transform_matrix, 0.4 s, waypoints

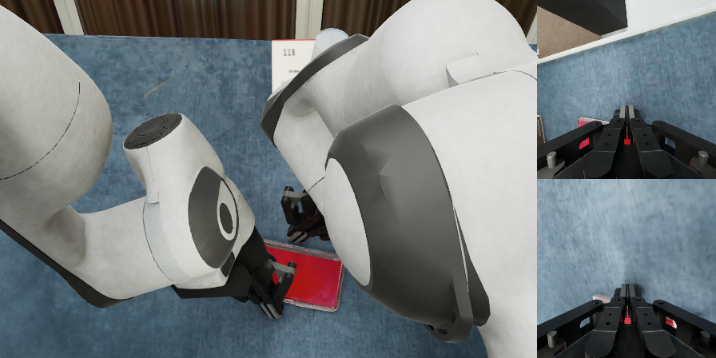R 456 -74 22, 6 44 -90, -18 -88 -44, 1. L 340 -41 23, -20 -40 -89, 10 90 -43, 1. Camera -40 -57 911, 55 3 -84, 5 -100 0
right matrix: 0.982 -0.181 0.059 0.456 -0.188 -0.880 0.435 -0.074 -0.027 -0.438 -0.898 0.022; gripper: 0.001
left matrix: -0.974 0.100 -0.205 0.340 0.177 0.899 -0.401 -0.041 0.144 -0.427 -0.893 0.023; gripper: 0.001

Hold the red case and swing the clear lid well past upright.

right matrix: 0.982 -0.182 0.046 0.444 -0.183 -0.882 0.435 -0.075 -0.038 -0.436 -0.899 0.022; gripper: 0.000
left matrix: -0.974 0.096 -0.206 0.353 0.174 0.896 -0.408 -0.045 0.145 -0.433 -0.889 0.029; gripper: 0.000
